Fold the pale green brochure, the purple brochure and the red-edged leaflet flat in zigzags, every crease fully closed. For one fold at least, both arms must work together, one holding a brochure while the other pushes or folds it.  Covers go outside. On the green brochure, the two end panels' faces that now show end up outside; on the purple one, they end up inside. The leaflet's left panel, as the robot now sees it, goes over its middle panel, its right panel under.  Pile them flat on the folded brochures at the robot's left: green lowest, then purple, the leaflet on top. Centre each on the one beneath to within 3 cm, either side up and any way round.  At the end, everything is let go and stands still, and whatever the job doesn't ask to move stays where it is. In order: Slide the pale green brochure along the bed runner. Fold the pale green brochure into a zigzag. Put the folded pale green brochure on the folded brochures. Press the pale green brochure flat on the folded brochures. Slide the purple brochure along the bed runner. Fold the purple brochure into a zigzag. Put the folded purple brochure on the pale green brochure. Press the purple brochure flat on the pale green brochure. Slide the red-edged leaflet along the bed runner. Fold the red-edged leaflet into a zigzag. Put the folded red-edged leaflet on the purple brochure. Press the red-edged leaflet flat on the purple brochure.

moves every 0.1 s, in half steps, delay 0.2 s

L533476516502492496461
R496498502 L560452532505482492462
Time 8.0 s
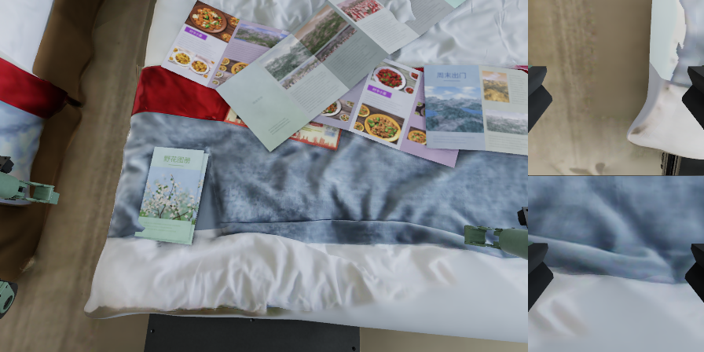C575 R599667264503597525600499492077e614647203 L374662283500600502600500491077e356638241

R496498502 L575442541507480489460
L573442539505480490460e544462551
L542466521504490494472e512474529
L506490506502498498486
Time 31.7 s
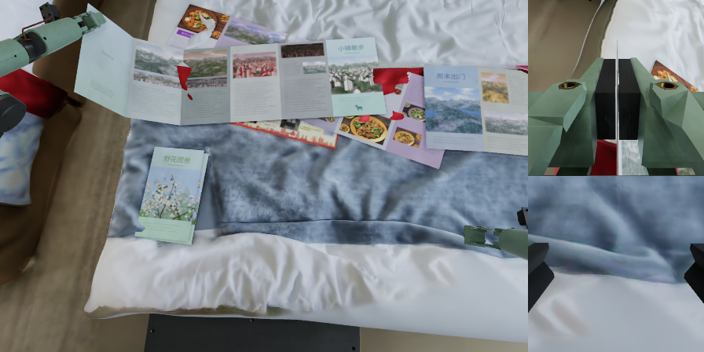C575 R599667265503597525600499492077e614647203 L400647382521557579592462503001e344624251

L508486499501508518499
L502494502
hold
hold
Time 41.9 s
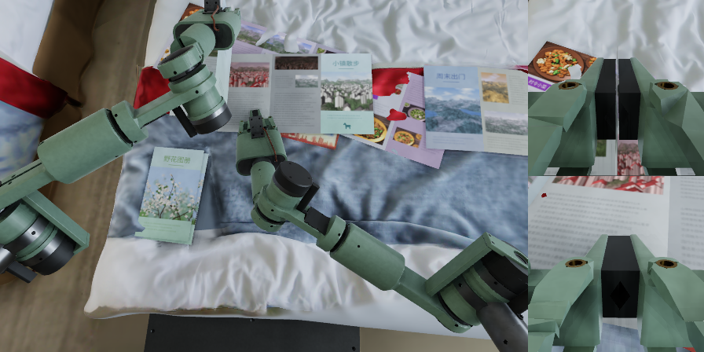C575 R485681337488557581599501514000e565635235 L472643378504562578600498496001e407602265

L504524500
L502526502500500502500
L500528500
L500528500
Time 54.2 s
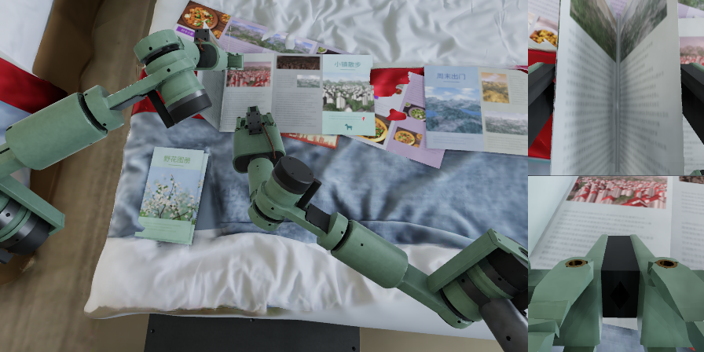C575 R484675336488558581599501514000e565633237 L464659359502585552600500496067e399597270

L500500500500500500472
L500500500500500500487
hold
hold
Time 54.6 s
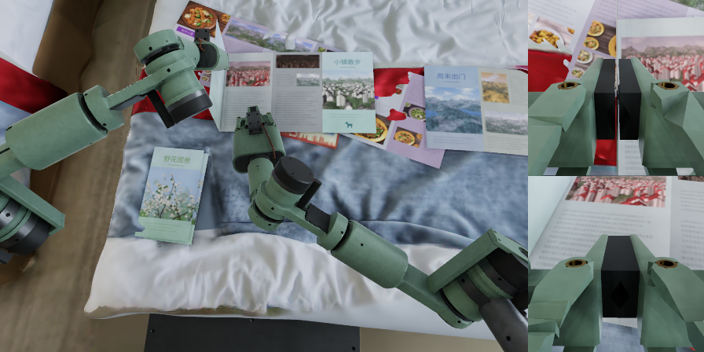C575 R484675336488558581599501514000e565633237 L464659359503585552600500496002e399597270

hold
L500494500
L500490500
L500468500
L500448500
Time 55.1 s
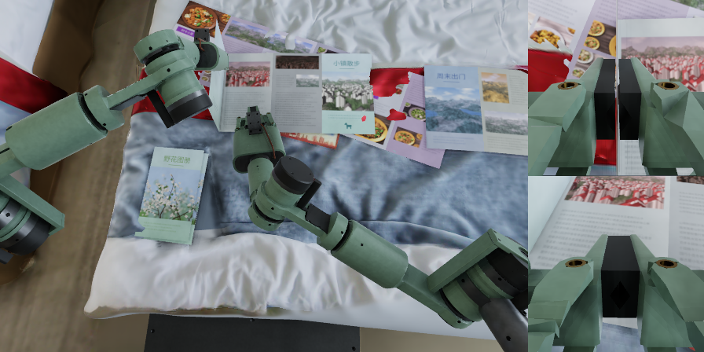C575 R484675336488558581599501514000e565633237 L464659359502585552600500496002e399597270

L500466502
L500490502
hold
hold
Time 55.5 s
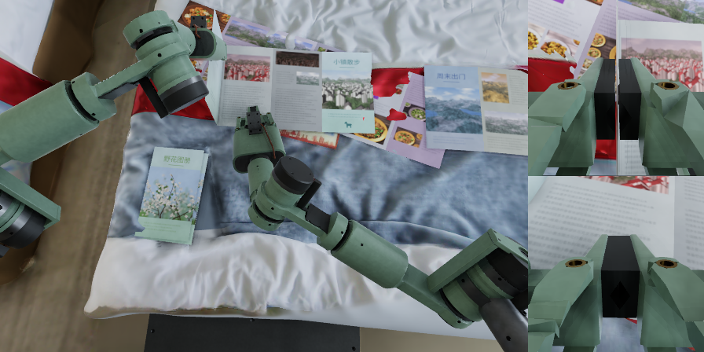C575 R484675337488558581599501514000e565633237 L464651359502585553600500496002e400594271

hold
L440506506503500520499e486502503
L309512517506500564499e457502509
L220502515504498594499e437502510
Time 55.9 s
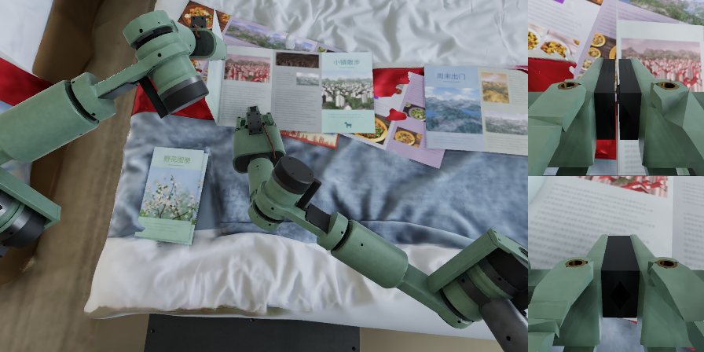C575 R484675337488558581599501514000e565633237 L462652359500585553600502495002e398594271

L266486506499496578499e446502508
L400490499498498532499e476502504
L480498499
hold
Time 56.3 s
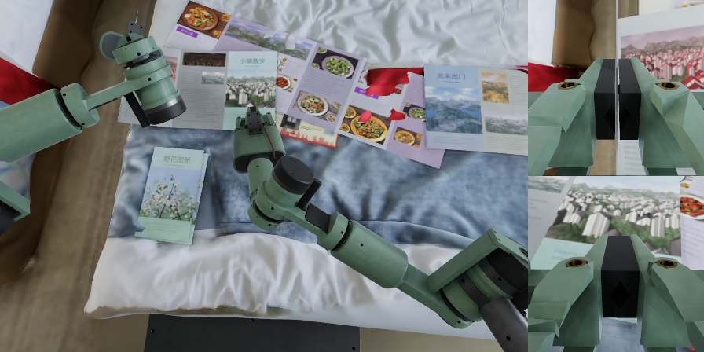C575 R484675337488558581599501514000e565633237 L417652361457573553585552497002e389594273

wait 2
R500502500
R500504500
R500504500
R500506500
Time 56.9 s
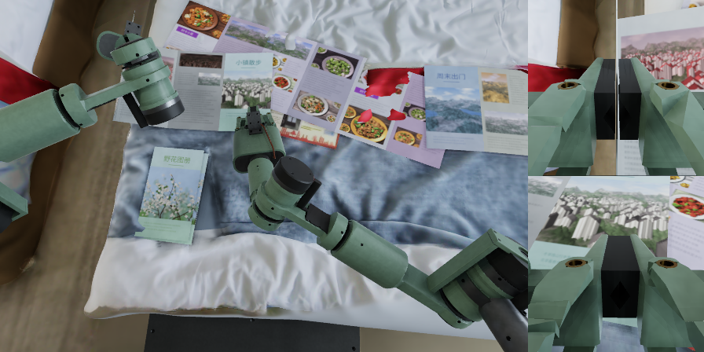C575 R484675337488558581599501514000e565633236 L416652362457573554585553496002e388594273

R500506498e495512484
R500506498e493514482
R498508498
hold
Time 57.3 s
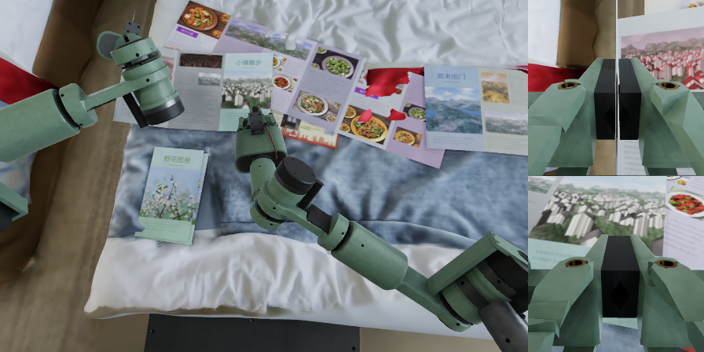C575 R485676337489558581599500514000e565634235 L416652362457573554585553496002e388594273

R500502500
R500504500
R500506500
R500506500
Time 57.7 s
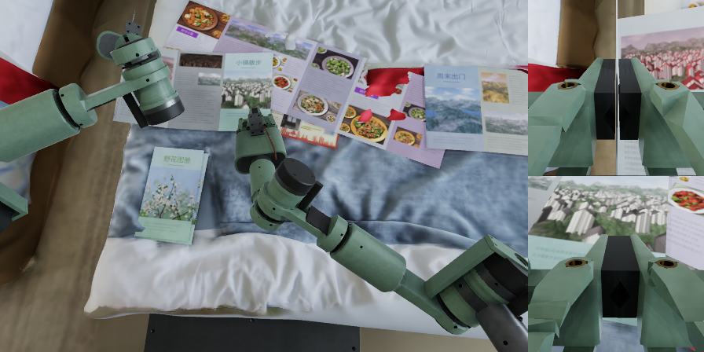C575 R485677337488558581599501514000e564635234 L416652362457573554585553496002e388594273

R500506498e495510488
R500504500e495510486
R500506500
R500504500
